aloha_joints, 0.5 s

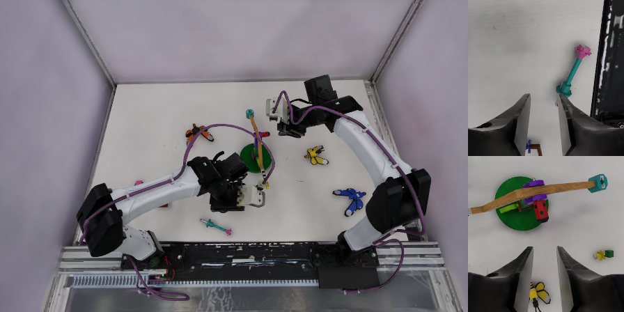R joints 18 92 85 -48 -35 -62, 353 -111 217, 25 69 -68, 96 -8 27, 27. L joints -57 84 63 -54 11 36, 140 70 109, -4 -30 -95, -100 8 2, 29. Camera -150 17 968, 48 2 -88, -1 -100 -3
[-0.998, 1.473, 1.092, -0.948, 0.189, 0.635, 0.33, 0.321, 1.607, 1.481, -0.846, -0.602, -1.087, 0.31]

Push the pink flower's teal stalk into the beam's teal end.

[-1.274, 1.603, 1.078, -1.041, -0.009, 0.670, 0.34, 0.321, 1.607, 1.481, -0.846, -0.602, -1.087, 0.31]
